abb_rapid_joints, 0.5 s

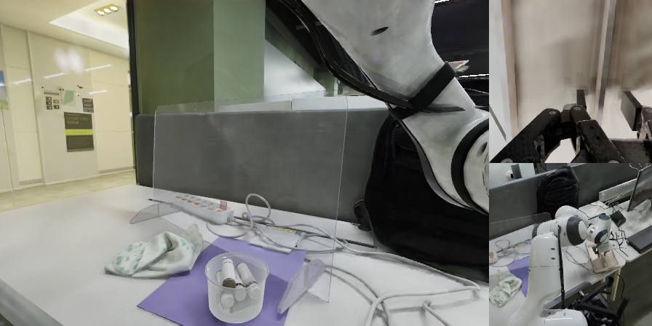R joints -31 53 -29 -95 32 141 -54, 355 -576 34, -5 -7 -100, 36 93 -8, 42. Camera 83 -337 327, 88 45 -14, 46 -89 1
MoveAbsJ [-31.0,53.1,-28.8,-95.4,31.9,141.4,-54.0], vmax, fine, tool0;
g_MoveTo 41.5;

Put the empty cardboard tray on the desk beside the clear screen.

MoveAbsJ [-30.6,53.0,-28.7,-96.0,31.7,143.4,-52.6], vmax, fine, tool0;
g_MoveTo 42.4;
